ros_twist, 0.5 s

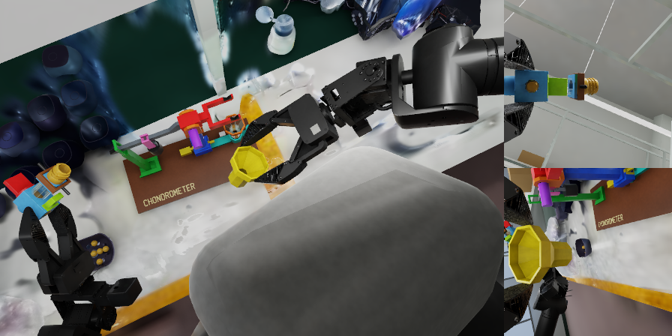R 269 -7 274, -12 87 -49, -98 -2 19, 68. L 318 369 288, 85 -12 52, 45 -35 -82, 36. Camera 145 34 873, 19 -7 -98, -34 -94 0

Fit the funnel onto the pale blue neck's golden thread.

right_twist: {linear: {x: -0.006, y: 0.016, z: -0.021}, angular: {x: 0.01, y: -0.01, z: 0.01}}
right_gripper: {position: 0.027}
left_twist: {linear: {x: 0.000, y: 0.000, z: 0.000}, angular: {x: 0.00, y: 0.00, z: 0.00}}
left_gripper: {position: 0.000}
